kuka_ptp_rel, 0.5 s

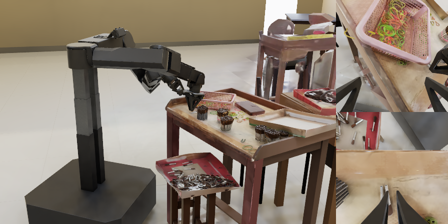R joints -90 -9 117 -63 70 17 -76, 455 95 23, -11 -15 -98, -78 62 0, 12. L joints 17 -36 -43 136 22 80 -67, 368 224 65, 78 -3 -63, 27 -89 37, 99. Camera 998 -1725 695, -33 88 -34, 94 35 0

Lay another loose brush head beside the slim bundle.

R: PTP_REL {A1 -3.52, A2 9.83, A3 -0.43, A4 -16.07, A5 -1.32, A6 9.10, A7 4.55}
R: GRIP(25.3)
L: GRIP(98.9)
